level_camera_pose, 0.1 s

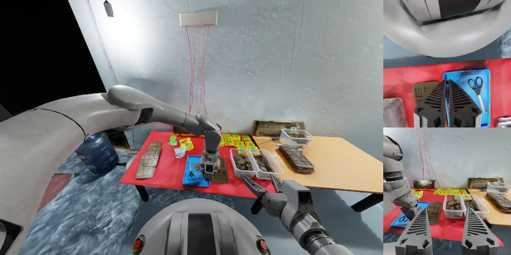R 285 454 292, 1 38 92, 100 2 -1, 119. L 90 614 380, 0 100 0, -98 0 20, 6. Base. Camera 657, -1 55 84, 100 1 0
R571613323501538592600502499119 L522653345500600500402500520006 B500500500

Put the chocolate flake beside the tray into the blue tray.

L519654347500600500401500515006
